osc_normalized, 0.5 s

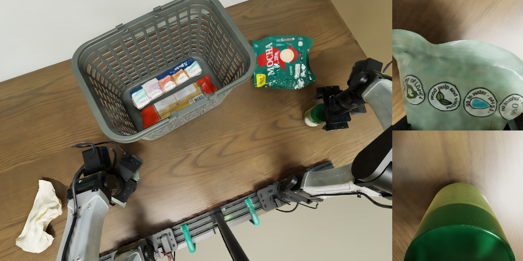R 196 -469 68, -1 -5 -100, -96 27 0, 104. L 216 246 43, 3 3 -100, -78 -62 -4, 56. Camera 157 25 776, 19 -9 -98, -36 -93 1

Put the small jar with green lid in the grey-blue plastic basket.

[-0.002, -0.006, -0.074, 0.000, 0.000, 0.000, -1.00, -0.031, -0.009, 0.307, -0.015, -0.084, -0.048, 0.73]
